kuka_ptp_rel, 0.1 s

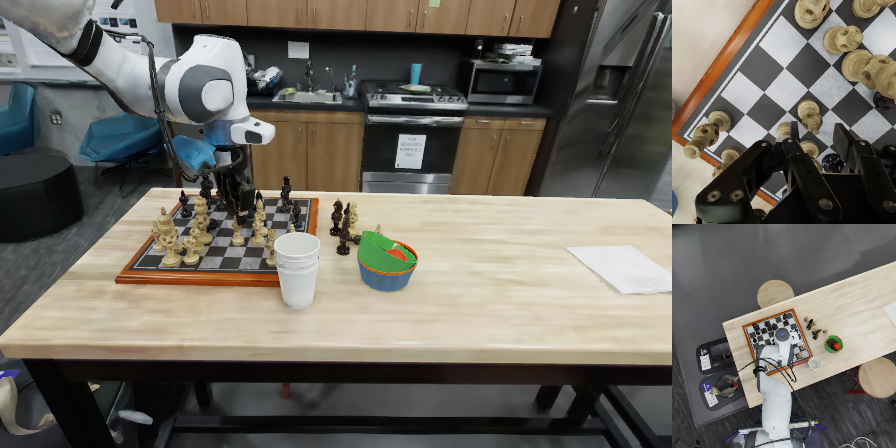R joints -11 10 0 -117 0 129 26, 573 -117 85, 0 0 -100, 61 79 0, 40. Camera -68 -456 467, 85 16 -49, 21 -98 3

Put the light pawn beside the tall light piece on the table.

PTP_REL {A1 0.00, A2 0.24, A3 0.01, A4 -0.14, A5 0.00, A6 0.38, A7 0.01}
GRIP(40.1)
